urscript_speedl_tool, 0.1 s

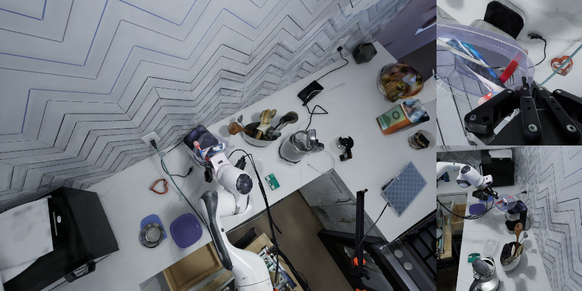R -53 1020 222, -41 83 37, -35 23 -91, 6. Camera 1348, 0 95 30, 100 0 0

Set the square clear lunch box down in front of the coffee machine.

speedl(in_tool([0.076, 0.092, -0.083, -0.09, -0.10, -0.14]), a=5)
rq_move(254)
